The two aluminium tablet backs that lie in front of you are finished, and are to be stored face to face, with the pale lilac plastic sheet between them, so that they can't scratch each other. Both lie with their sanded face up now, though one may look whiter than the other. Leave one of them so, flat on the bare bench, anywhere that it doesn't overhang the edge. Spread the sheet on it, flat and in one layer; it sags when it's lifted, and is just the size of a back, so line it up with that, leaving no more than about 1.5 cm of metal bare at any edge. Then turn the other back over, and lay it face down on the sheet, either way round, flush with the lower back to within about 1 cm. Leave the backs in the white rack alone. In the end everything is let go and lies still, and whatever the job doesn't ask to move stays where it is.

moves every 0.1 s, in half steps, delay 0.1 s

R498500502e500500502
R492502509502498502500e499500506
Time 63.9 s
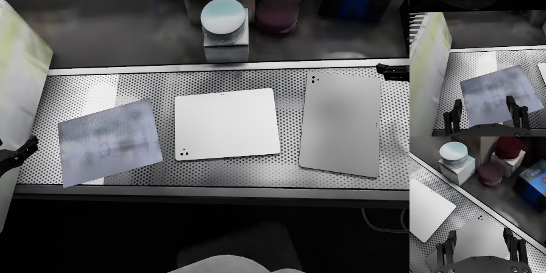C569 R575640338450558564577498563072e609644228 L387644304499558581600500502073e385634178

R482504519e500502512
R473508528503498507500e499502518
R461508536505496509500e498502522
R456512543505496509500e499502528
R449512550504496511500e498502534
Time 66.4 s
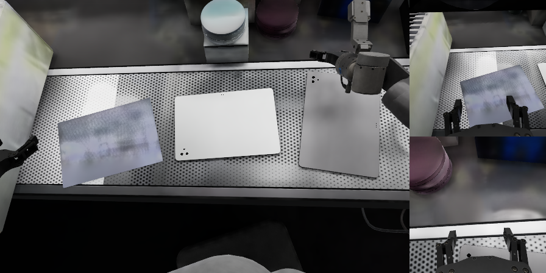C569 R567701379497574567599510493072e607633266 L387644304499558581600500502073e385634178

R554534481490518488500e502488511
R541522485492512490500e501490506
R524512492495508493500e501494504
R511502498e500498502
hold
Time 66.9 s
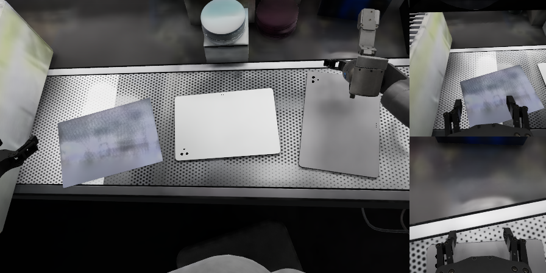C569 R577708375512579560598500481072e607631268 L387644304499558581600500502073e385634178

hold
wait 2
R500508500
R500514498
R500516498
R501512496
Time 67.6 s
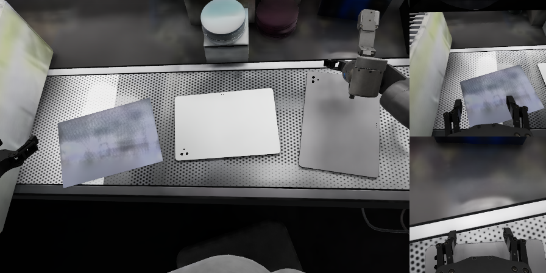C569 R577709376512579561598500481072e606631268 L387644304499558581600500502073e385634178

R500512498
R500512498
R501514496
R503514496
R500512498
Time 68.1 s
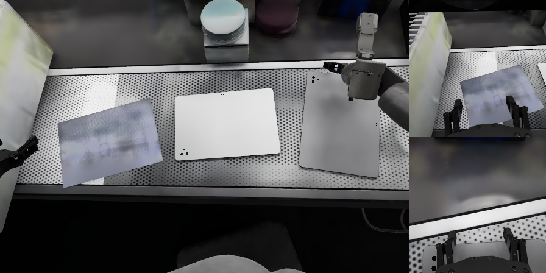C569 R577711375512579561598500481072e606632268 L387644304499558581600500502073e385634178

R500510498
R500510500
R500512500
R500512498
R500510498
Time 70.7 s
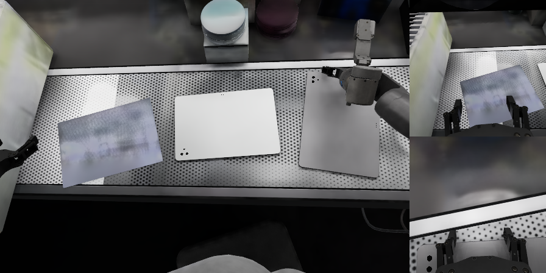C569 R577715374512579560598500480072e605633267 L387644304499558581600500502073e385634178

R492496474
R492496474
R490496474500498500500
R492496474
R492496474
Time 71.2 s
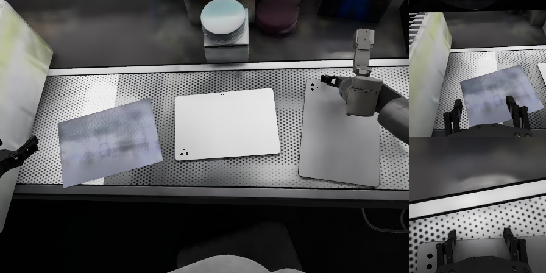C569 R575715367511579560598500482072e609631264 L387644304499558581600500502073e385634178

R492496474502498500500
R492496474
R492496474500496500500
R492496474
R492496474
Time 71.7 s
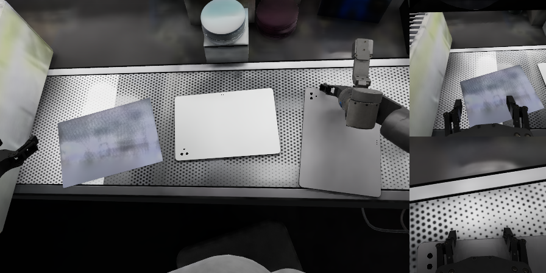C569 R574715360510579561599500484072e612629262 L387644304499558581600500502073e385634178

R492496474
R490496474
R492496474500498500500
R492496474
R493496472500498500500
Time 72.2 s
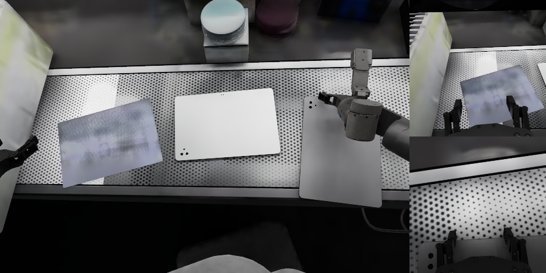C569 R572715353510579561599500485072e614626259 L387644304499558581600500502073e385634178

R491496472
R492498474502498502500
R494498477
R497496485
R494492487500498500500
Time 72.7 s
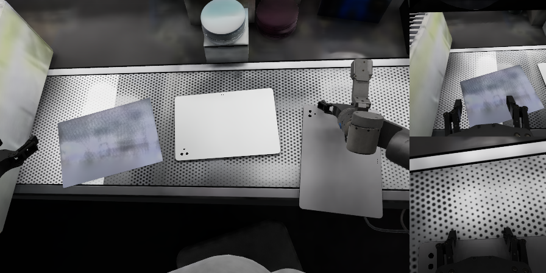C569 R571715347508579561599501486072e616623258 L387644304499558581600500502073e385634178

R494488487
R497480493
R498472502
R499464508
R497462508
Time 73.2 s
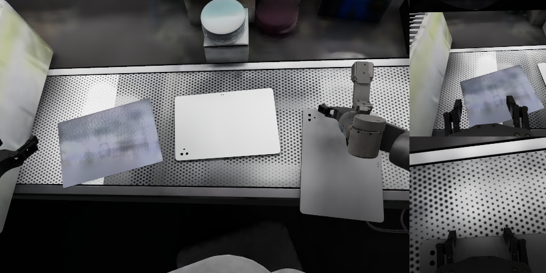C569 R570713344508580560599500486072e617620257 L387644304499558581600500502073e385634178

R497462508
R497462506
R499472508
R499482508
R497490506
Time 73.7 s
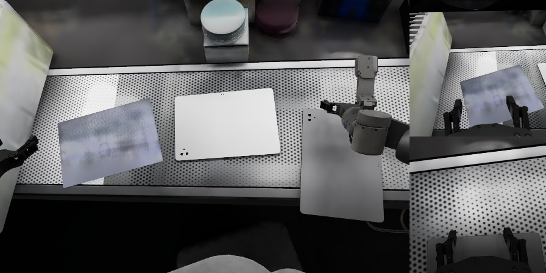C569 R570707344508579560599500486072e618616257 L387644304499558581600500502073e385634178

R497490506
R497490508
R497490508
R497492506
R497494504
R500496502
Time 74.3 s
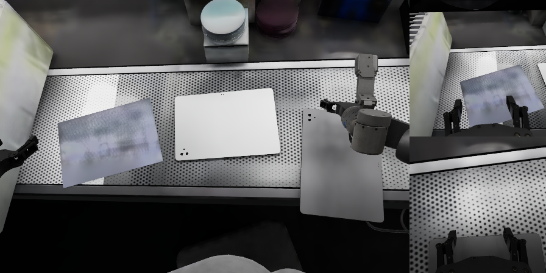C569 R570706345508579561599500486072e619616257 L387644304499558581600500502073e385634178

hold
hold
hold
hold
R496500489501500504468 L506510501498506502460
R494500479503500507468 L512520502498514502460
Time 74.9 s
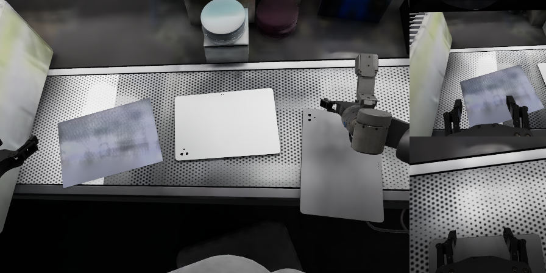C569 R570706345507579561599501486067e619615257 L387644304499558581600500501066e385633178

R495504471501502506478 L512526500495516503472e479444480
R496506467501502508494 L513528498495514503491e479438482
R494506466503500509500 L513530498495514503500
R496506465501500508500 L511530498493514503500
R496506465501502508500 L512528500493516503500
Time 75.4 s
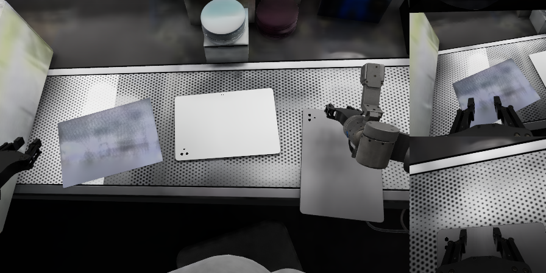C569 R568705339502577564598510485041e620610256 L391650305509560579599502487033e381623175

R498506467501502506500 L512526500495516503500
R494508464501502508500 L510528500495514503500
R494506466501502508500 L512528500495514503500
R496506465501502508500 L512526500495516503500
R496506467501502508500 L512526500495516503500
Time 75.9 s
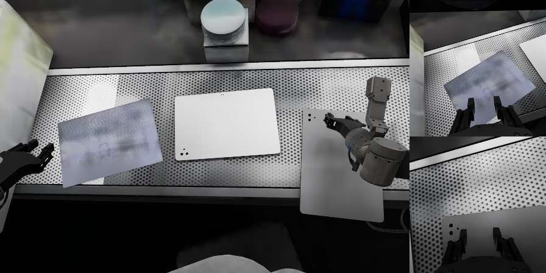C569 R566704333497575567597519483041e621605256 L395656305519563575596504473032e379616176

R496508465501500506500 L510526500497514504500
R496506467501500508500 L510524500497514504500
R496506465501502508500 L512524500495516503500e495500515
R496506467503502507500 L512522502495516503500
R494506464501502508500 L513520504498514502500
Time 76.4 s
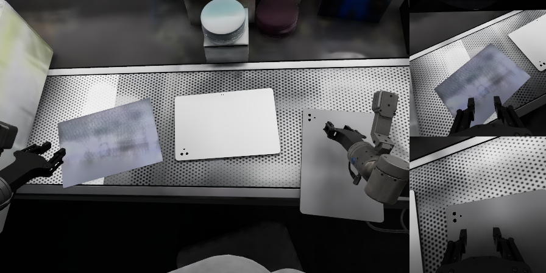C569 R564704326493572569595527482041e622601256 L398663305527567569591505459032e377612179

R496506465501502508500 L515522505498514502500
R496504467501502508500 L513522504498514502500
R494506466501500508500 L515522505498514502500
R496506467503500509500 L513522504498516502500
R496506465501502508500 L516522503496516501500
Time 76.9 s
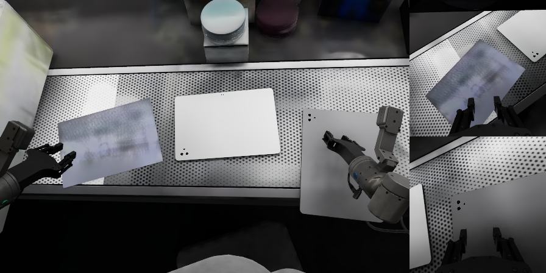C569 R562704319488569571592535481041e622599256 L402669305535569563584506447032e377618184

R496506465501502508500 L513522504496514501500
R494504466501502508500 L515520505498514502500
R496506465501502506500 L516522503498516502500
R494504466503502509500 L516522503498516502500
R492506466501502508500 L513522504498514502500
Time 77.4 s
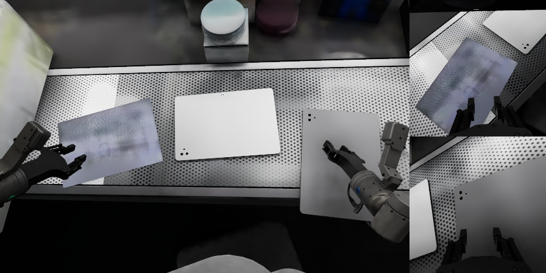C569 R561704313484566574588543481041e622600255 L406675306542572555576506435032e378623189

R494506466501502508500 L514522502498514502500
R492504466502502511500 L516524503496516501500
R494506464501502508500 L516524503496516501500
R496506465501502508500 L515522505498516502500
R494504466501500508500 L514522502497516504500
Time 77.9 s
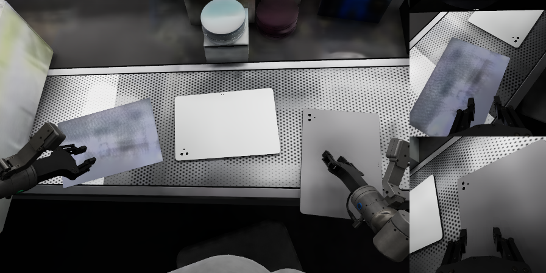C569 R559704306480562576584551481041e622602254 L409681306548574547566505425032e379627195

R496506465501502508500 L516522503498514502500
R496506467501502508500 L516522503498514502500
R496508465501502508500 L514524502495516503500
R498506467503504509500 L516524503496516501500
R496506465502504511500 L515522505498516502500
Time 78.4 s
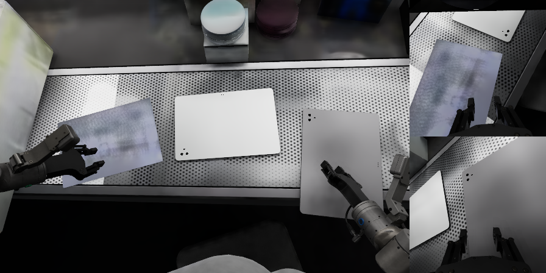C569 R557703299476557578579558481041e622605252 L413687306552577537554504416032e380630201

R496506467500502510500 L514524502497516504500
R498506467500502510500 L516522503498514502500e499494528
R498506467503502509500 L516522503496514501500e499490530
R496508465503502509500 L512524502495516503500
R496506467502504511500 L513524504497516504500
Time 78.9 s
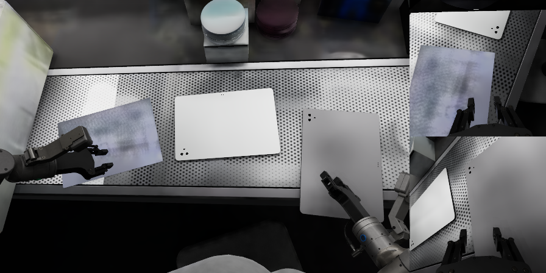C569 R555703293472552581572567482041e623609249 L416693306555579528542503409032e381631208

R498506467500504510500 L514524502497516504500
R496506465500502510500 L514522502496516501500
R496504467503502509500e503516462 L512522502496516501500e502488533
R498504467503502509500e504516456 L510522502497514504500e500482533
R500506465502504511500 L506524501497512504500
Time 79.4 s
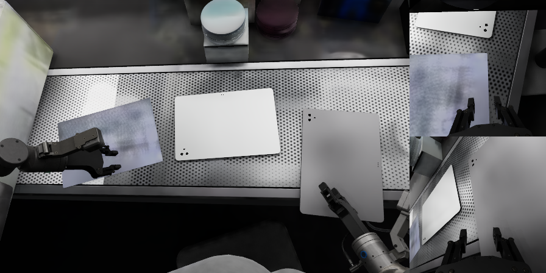C569 R553703286469546583565574483041e623613243 L420699306556581517529500404032e383631215

R500508467502504511500 L510524502498510502500
R495504469502504511500 L508528501498506502500
R495504469503502509500 L506528501e502492514
R500504480 L504518501e496486509
R500506480499502506500e499502457 L496518497
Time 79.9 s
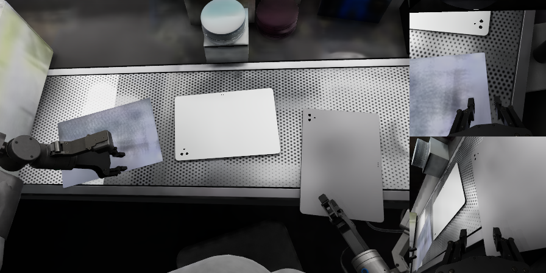C569 R552703279467541585558580484041e623617234 L422705307556582513523499403032e384631220

R496502475503502509500e498504443 L496522501
R502504468503504509500 L500530500
R498504467502504511500 L502532498
R497506471502504511500 L500520498e499492508
R499508473503504509500 L500508498e495484507
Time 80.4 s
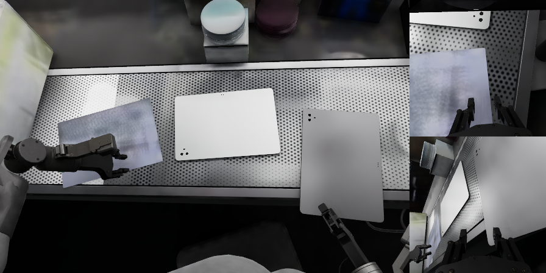C569 R550702274466535587550585485041e622619224 L422710307556582513523500403032e384631221

R498510475503504509500e486508441 L496500499
R498514477502502511500e484508438
R503516482503506515500
R502518486507506519500
R502520488508506522500
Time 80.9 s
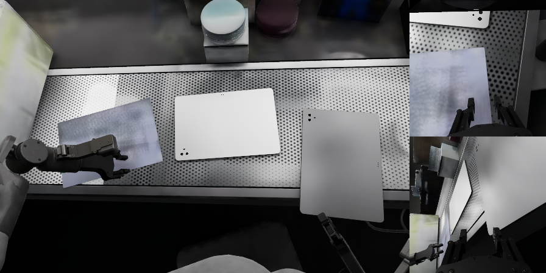C569 R549705269464527589538592488041e618623212 L422711307556582513523499403032e384629222

R503522494509506520500 Le495486505
R502518498506504513500 Le495484505
R502516500504504511500
R502516500504504513500
R502516498504504513500
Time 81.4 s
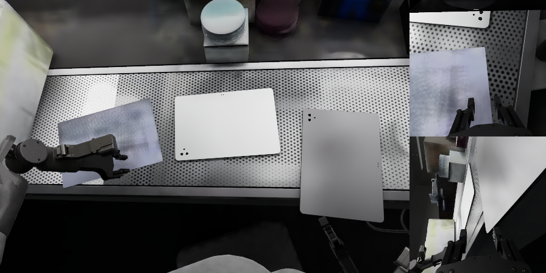C569 R549708268465516592523597492041e612629204 L422711307556582513523500403032e383628222

R502514500505502509500e475518471
R500514500505502509500e473516471
R505514497503504509500
R502512498503504507500 Le495486505
R502510500503502507500 Le495484505
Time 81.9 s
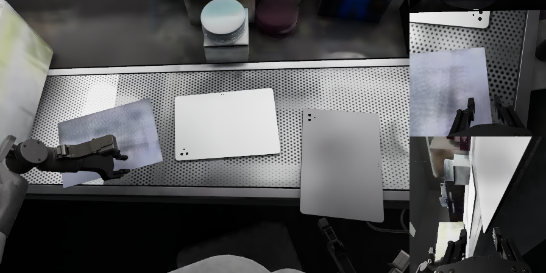C569 R549711268466509593514599495041e606634199 L422711307556582513523499403032e383627223

R500510500503502509500
R500510500503502507500e476512477
R500510500503502507500e472512473
R505512497501504506500
R503512494501502506500
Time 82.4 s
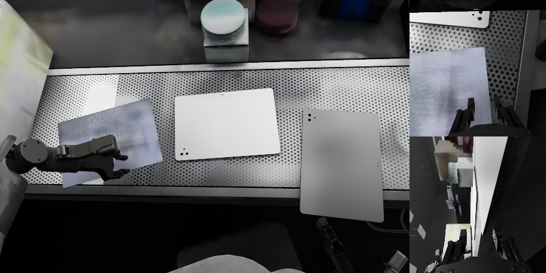C569 R549713268467504594507600498041e601638196 L422711307556582513523499403032e383626223

R500512498503502509500
R500512500503502509500e473516483
R498512500503502509500e469514480
R504508499 Le497486506
R502504498 Le497486506
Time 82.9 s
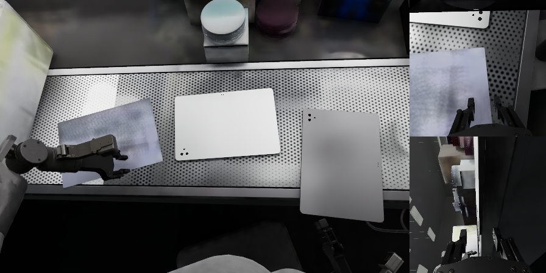C569 R549715268468500595499600500041e596641193 L422711307556582513523499403032e383625223

hold
hold
hold
hold
hold
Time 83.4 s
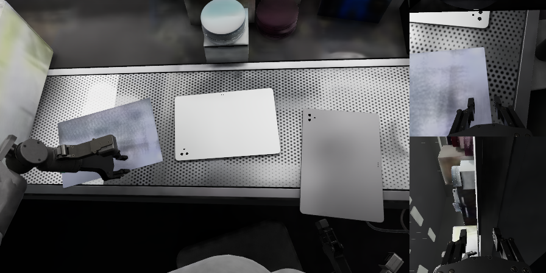C569 R550716268468500595499600500041e595641193 L422711307556582513523499403032e382624224

hold
hold
hold
R497500508 L500504498
R495500515 L501508496
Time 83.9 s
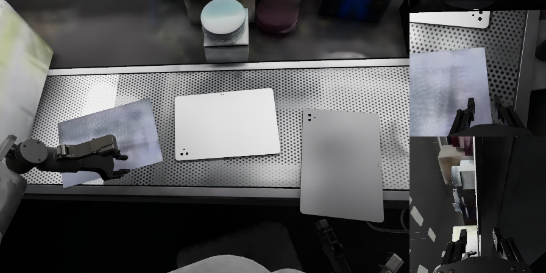C569 R549716268468500595499600500041e595642193 L422711307556582513523500403032e382624224

R495498517 L501510492
R495498517 L501510494
R495500515e488500488 L501510496
R495498515e484500485 L500510498
R502500511 L502510498
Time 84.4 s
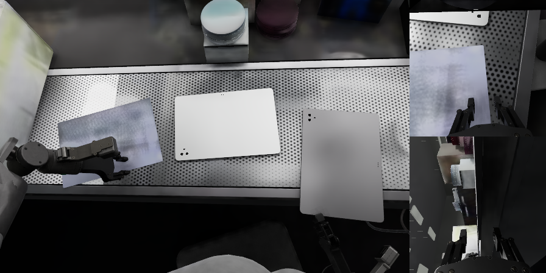C569 R548716272468500595499600500041e594642193 L421713306556582513523500403032e382624224

R501500508 L504508499
R497500508 L504508499
R496498509 L502508498
R496498509e490500490 L502508498
R496498509e488500488 L502508498
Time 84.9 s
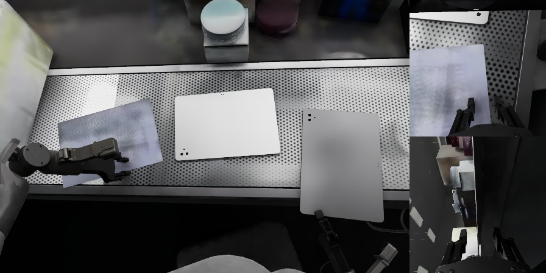C569 R547716274468500595499600500041e593643192 L421714306556582513523500403032e383625224

R501500506 L502508498
R499500506 L502506498e499492506
R499500508 L502506498e499492506
R496498509 L501506496
R496498509e491502492 L501506496
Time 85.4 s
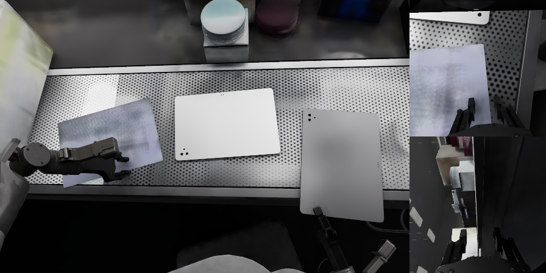C569 R547716275468500595499600500041e592643191 L422714306556582513523500403031e383624225

R496498509e489502492 L501506496
R501500508 L501506496
L501506496
L501506496
L501506496
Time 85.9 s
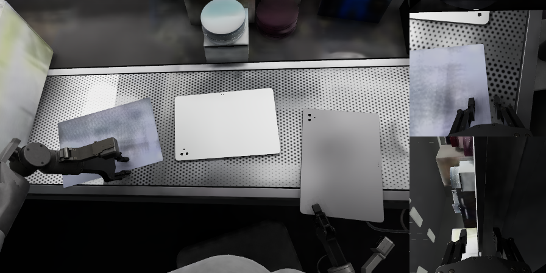C569 R546716277468500595499600500041e590644190 L422714306556582513523500403031e383624225

L501506496
L501506496
L501506496
L501506496
L501506496
L501506496
L501506496
L501506496
L501506496
L501506496
R500500500500500500460 L501508496500500500468
R500500500500500500460 L501512496500500500468
R500500500500500500472 L501510492498500500480
R500500500500500500492 L499506496498500502492
R500500500500500500495 L499506496498500502492
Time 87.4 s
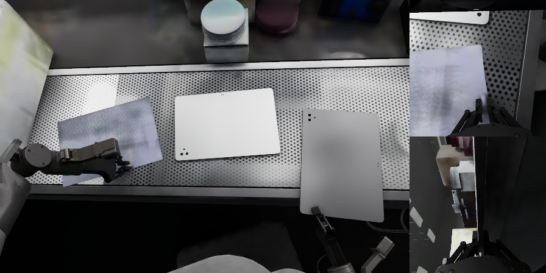C569 R546716277468500595499600500006e590644190 L422715306556581514523500403009e383624225

R500500500500500500495 L499506496498500502492
R500500500500500500495 L499506496
L499506496
L499506496
L499506496
L499506496
L499506496
L499506496
L499506496
L499506496
L506480501500500498492
L513454504
L529438507502502490492
L543434508504502487492
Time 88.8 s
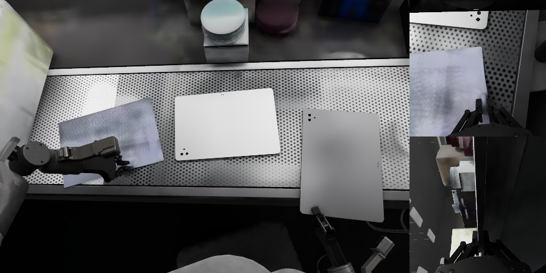C569 R546716277468500595499600500006e590644190 L424710306558581513523499403009e382623224

L550446505504502487492
L554450505504502487492
L557462508504504491492
L561470511503506496492
L571478515502506498492
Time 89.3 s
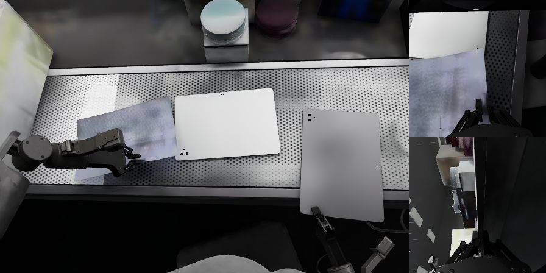C569 R546716277468500595499600500006e590644190 L436700307565575513521499402009e381621224

L574484517502506498492
L574488515502506498492
L573490515500506498492
L573492513500506498492
L573492515502506500492
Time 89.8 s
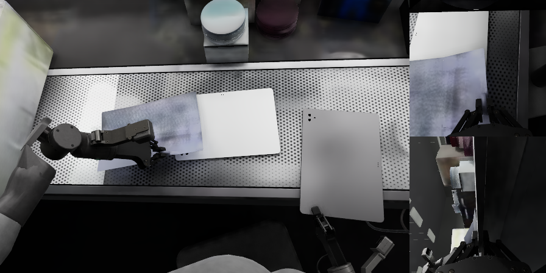C569 R546716277468500595499600500006e590644190 L454698311566574511517499401009e385623231

L575490513500506500492
L575490513500506498492
L573492513500506498492
L571492513500506500492
L573492515502506500492
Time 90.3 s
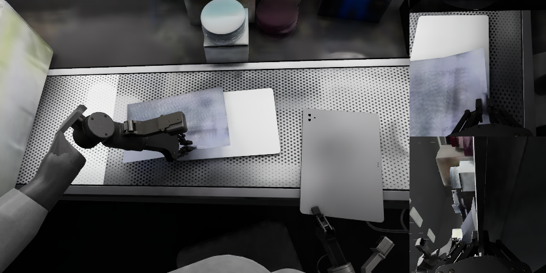C569 R546716277468500595499600500006e590644190 L472697314566574508512499401009e392626240

L573492515502506498492
L571494513500506500492
L569492514500506500492
L571492515500506500492e545512534
L571494515500506500492e547514533
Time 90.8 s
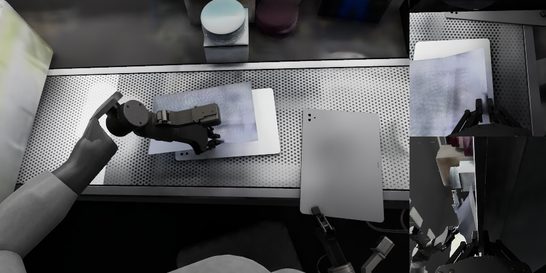C569 R546716277468500595499600500006e590644190 L489696317566575505507500400009e402628249

L571496511
L563500509500506498492
L543516497502504502492
L527530486501502508492
L512542478498502510492
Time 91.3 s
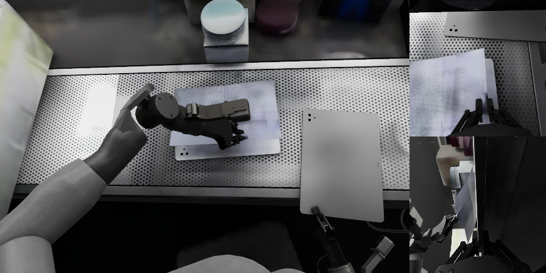C569 R546716277468500595499600500006e590644190 L503698319566575503504500400009e412630254

L508540477499502508492
L503532480
L503526484499500504492
L502524488501500506492
L502520488
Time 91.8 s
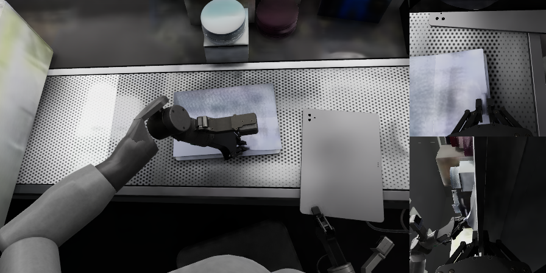C569 R546716277468500595499600500006e590644190 L504707315561579502504500400009e413633254

L504510491
L501508494500502502492
L501510496
L501512494500500502492
L501512494499500504492
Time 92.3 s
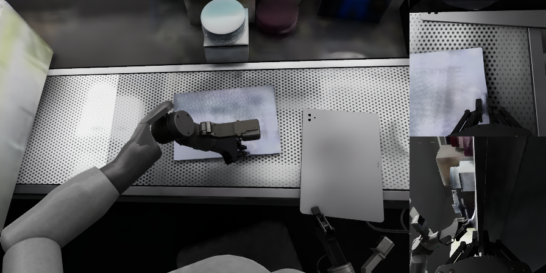C569 R546716277468500595499600500006e590644190 L504710313559581502504500400009e414634254

L501512494
L503506496
hold
hold
hold
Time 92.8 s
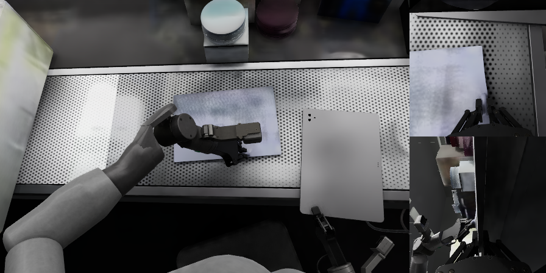C569 R546716277468500595499600500006e591643190 L504712312558582502504499400009e414635254

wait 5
R500488500500498498495 L502494500500500500522
R500478500 L502488500500500500522
R502472500501498496495 L500480500500500500517
R500474500501500494495 L498474500
R499476506504498489495 L496472501
R496478509507494485495 L498472502
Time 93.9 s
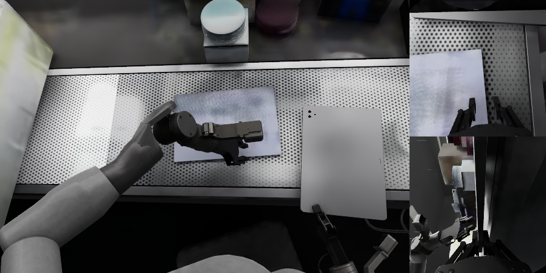C569 R546711278467501595503600500006e593640189 L505708312558582502503499400029e413633254

R497480516507494481495 L496472501
R495484519506494479495e508490499 L494472501
R495484519508494479495e508492499 L489476502
R496482522508494479495 L487480502
R494484521508494479495 L484486499500496502500
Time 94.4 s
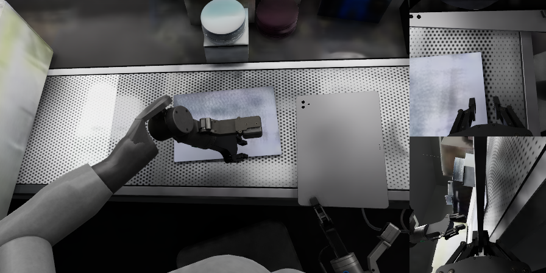C569 R544707282463502593520598506006e596638190 L504702312558582502503500400029e411630254

R494482521508494479495 L482488499500494500500
R494484521506494479495 L480490500500494500500
R494484523508492479495 L476494500500492500500
R492486521508492479495 L474496497500492500500
R494486523508494477495 L470500497500494500500
